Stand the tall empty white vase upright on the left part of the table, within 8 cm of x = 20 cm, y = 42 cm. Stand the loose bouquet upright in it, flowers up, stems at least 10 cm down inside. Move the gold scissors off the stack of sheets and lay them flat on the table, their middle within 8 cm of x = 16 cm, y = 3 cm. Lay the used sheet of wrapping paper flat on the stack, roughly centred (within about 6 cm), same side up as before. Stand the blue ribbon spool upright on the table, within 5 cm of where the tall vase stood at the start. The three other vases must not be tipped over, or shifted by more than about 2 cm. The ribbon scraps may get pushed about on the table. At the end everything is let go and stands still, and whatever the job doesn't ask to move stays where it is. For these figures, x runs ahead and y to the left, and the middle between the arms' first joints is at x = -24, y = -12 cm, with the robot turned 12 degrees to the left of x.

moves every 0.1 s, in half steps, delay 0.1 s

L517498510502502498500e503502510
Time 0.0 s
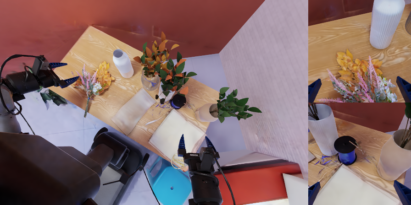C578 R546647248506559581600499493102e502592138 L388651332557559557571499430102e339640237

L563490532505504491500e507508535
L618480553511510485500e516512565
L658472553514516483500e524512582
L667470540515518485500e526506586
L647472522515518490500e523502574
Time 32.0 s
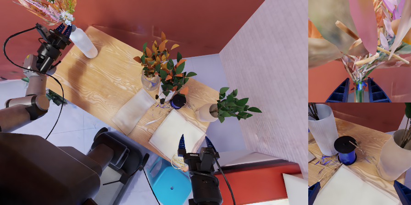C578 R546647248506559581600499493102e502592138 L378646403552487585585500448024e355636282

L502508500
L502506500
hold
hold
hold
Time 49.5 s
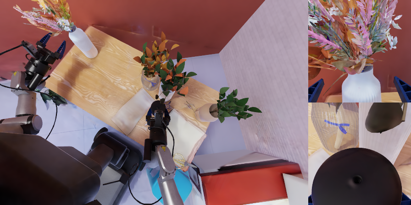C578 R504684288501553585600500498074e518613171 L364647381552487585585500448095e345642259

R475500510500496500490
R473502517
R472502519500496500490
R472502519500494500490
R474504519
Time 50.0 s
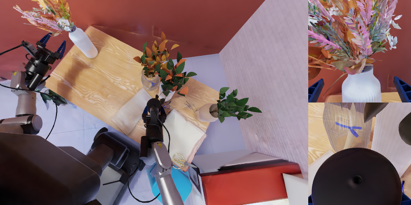C578 R498684291498553585600500502074e517615175 L364647381552487585585500448095e345642259

R476504518500496500490
R474502519500494502490
R476502518
R474502519500496500490
R474504519500494500490
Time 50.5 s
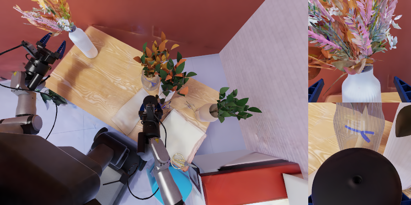C578 R493684295495553585600501505074e517616179 L364647381552487585585500448095e345642259

R476504520
R474502521500496500490
R472502519
R474502519500496500490
R474504519500494500490
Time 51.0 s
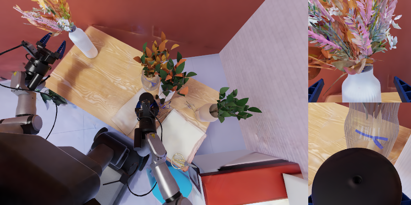C578 R486685301492553585600501509074e516619185 L364647381552487585585500448095e345642259

R476504520
R483502512
R481502512500496500490
R477504514
R474502521500494500490
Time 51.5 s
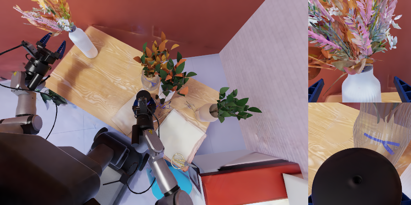C578 R482685304490553584599500511074e515621189 L364647381552487585585500448095e345642259

R474502519
R476502520500496500490
R472502519500494500490
R474502519
R474502519500496500490
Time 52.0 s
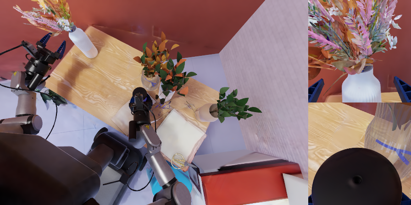C578 R476686309487553584599500515074e514622195 L364647381552487585585500448095e345642259

R483504512
R485502513500496500490
R480504518
R474502523500496500490
R474504521
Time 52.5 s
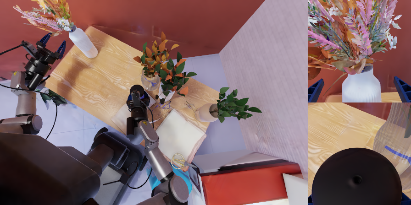C578 R471686313485553584598501518074e513624199 L364647381552487585585500448095e345642259

R476502520500496500490
R476502520
R476502522500496498490
R476504520
R478504522500496500490
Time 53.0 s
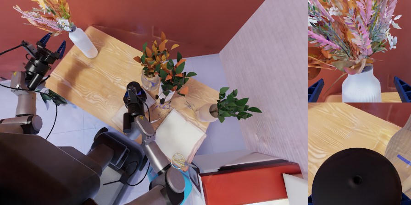C578 R466687319483553583598500520074e510625206 L364647381552487585585500448095e345642259

R480504524
R482502526
R480502526
R480504524
R480504524
